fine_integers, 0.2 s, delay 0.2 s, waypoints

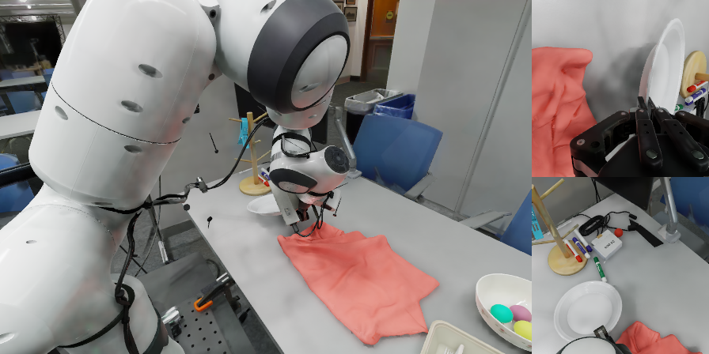R 507 249 105, 5 61 -79, 11 78 61, 6. Camera 93 -329 639, 43 75 -49, 85 -53 -6
50718,24942,10511,1847,29587,10155,581

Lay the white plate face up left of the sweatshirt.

40436,25459,10511,257,29629,10183,28
